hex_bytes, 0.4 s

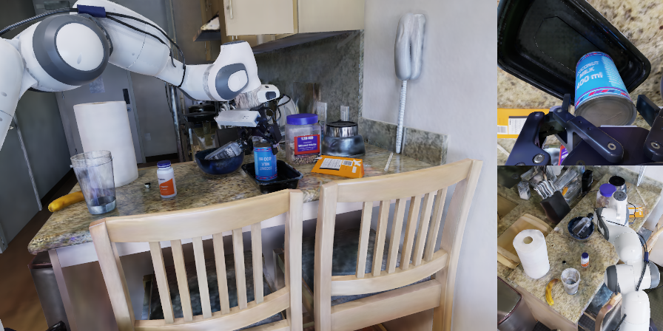R 29 257 993, 18 95 24, -79 -1 61, 85. Camera 347, -2 29 96, 100 8 0

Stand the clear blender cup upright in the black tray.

8158146BB800800800000
